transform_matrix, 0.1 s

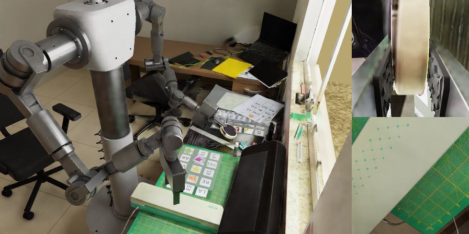R 414 -254 139, 1 0 -100, 65 -76 0, 94. L 473 352 48, 89 -4 -46, -45 2 -89, 18. Base. Camera 688 -889 957, -31 76 -56, 93 38 0
right matrix: 0.760 0.650 0.010 0.414 0.650 -0.760 0.004 -0.254 0.010 0.003 -1.000 0.139; gripper: 0.094
left matrix: -0.044 -0.454 0.890 0.473 -0.999 0.024 -0.037 0.352 -0.005 -0.890 -0.455 0.048; gripper: 0.018
base: 0.000 0.000 0.000

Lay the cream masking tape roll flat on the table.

right matrix: 0.760 0.650 0.011 0.414 0.650 -0.760 0.003 -0.254 0.010 0.005 -1.000 0.139
left matrix: -0.043 -0.455 0.889 0.474 -0.999 0.016 -0.040 0.352 0.004 -0.890 -0.456 0.047; gripper: 0.058
